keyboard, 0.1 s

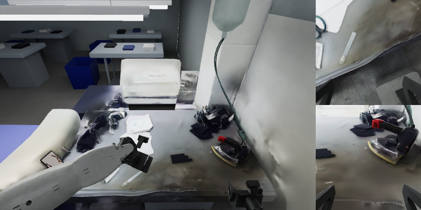R 388 742 377, 0 32 95, 100 -1 0, 89. L -86 641 424, 14 93 34, 92 1 -40, 89. Base. Head 0 36. Camera 912, 0 59 81, 100 0 0

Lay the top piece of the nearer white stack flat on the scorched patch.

B 4 2 0.0
